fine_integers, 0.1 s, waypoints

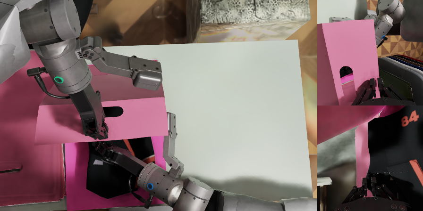R 270 189 99, 49 80 -35, 5 -42 -91, 9. L 268 154 280, -46 -21 -86, -87 -8 48, 6. Camera 166 52 985, 21 0 -98, 1 -100 0
27045,18921,9876,-19438,2772,-5400,894,26828,15393,28007,19937,-17416,-2984,646

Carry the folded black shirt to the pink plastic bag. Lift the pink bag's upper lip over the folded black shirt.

27533,20425,8376,-20074,2598,-5627,0,26758,15361,28008,20055,-17431,-2917,0
